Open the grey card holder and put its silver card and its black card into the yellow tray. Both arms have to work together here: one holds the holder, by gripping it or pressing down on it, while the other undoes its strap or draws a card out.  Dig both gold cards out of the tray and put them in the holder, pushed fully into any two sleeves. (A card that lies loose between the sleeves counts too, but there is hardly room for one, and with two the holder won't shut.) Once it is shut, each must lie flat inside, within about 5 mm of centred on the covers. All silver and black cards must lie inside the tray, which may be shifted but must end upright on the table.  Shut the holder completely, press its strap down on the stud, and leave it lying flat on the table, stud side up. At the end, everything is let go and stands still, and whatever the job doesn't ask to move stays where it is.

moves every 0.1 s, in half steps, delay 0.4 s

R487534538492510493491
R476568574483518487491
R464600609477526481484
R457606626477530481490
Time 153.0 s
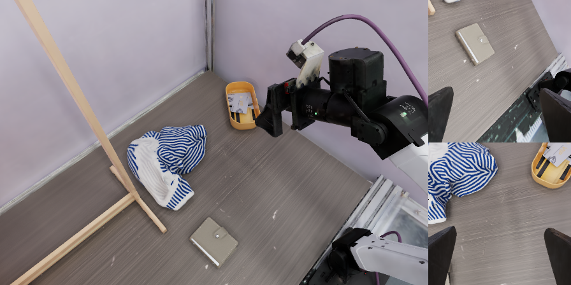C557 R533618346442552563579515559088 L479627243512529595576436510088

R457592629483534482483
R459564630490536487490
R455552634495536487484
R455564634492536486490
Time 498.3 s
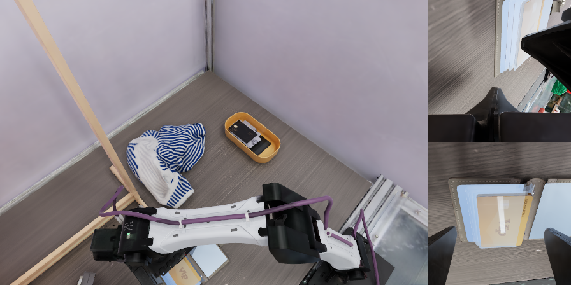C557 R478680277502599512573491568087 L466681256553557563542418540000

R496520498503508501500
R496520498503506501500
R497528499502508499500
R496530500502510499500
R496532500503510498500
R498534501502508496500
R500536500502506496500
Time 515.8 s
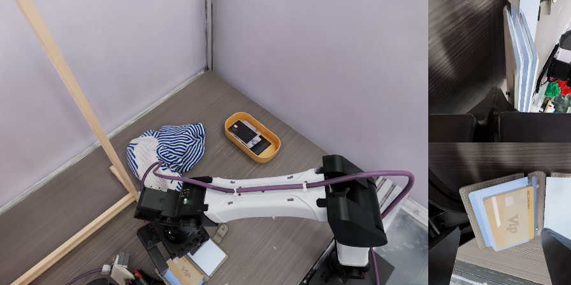C557 R480675278469594485573533560079 L482686268558551564538414534000

R518468547479480572484
R501490522489480553484
R495504507493482536484
R488496503497486527484
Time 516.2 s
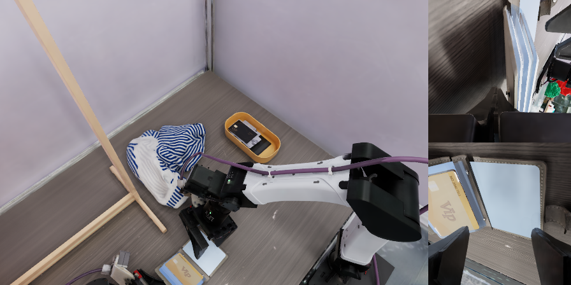C557 R499681291454584471568554550057 L482686268558551564538414534000

R486492504499490519484
R490490503498494513484
R493488504497496511484
R495488503496498509485
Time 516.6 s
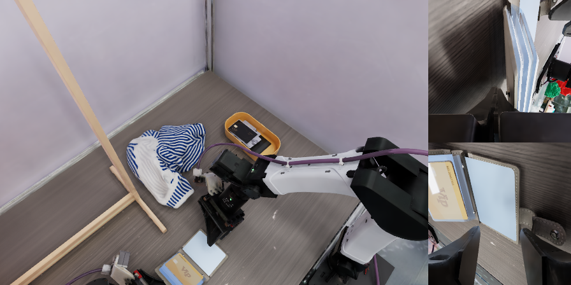C557 R501682293444575465555566551038 L482686268558551564538414534000

R497490502495498507488
R497492502496498505491
R500494500498498504494
hold
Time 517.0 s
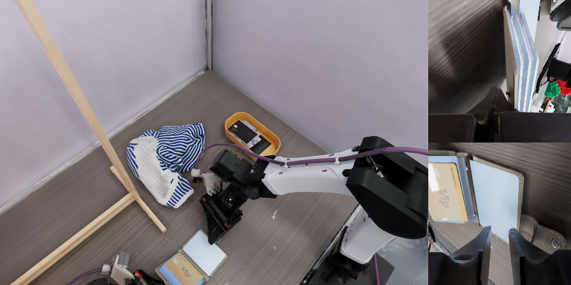C557 R500682293441572463550568553012 L482686268558551564538414534000

hold
hold
hold
hold
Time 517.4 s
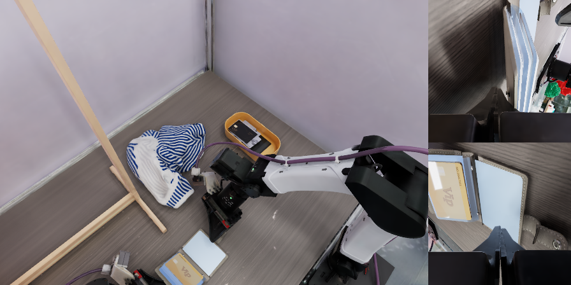C557 R500682293440570462549570552000 L482686268558551564538414534000

R499508503
R499516503
R500526504
R504534502502502499500
R504534500
R503530501
